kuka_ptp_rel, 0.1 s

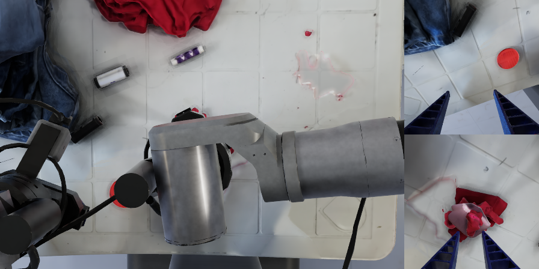R joints -71 -21 88 -99 -57 80 -109, 243 0 51, 0 -1 -100, 88 47 0, 33. L joints -42 74 -68 -141 54 78 29, 169 222 111, -1 -1 -100, -34 -94 1, 64. Camera 311 -4 838, -7 1 -100, 1 -100 -1

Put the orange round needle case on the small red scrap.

R: PTP_REL {A1 -0.65, A2 -2.18, A3 -0.82, A4 -3.10, A5 -0.94, A6 1.11, A7 0.54}
R: GRIP(34.1)
L: GRIP(65.2)
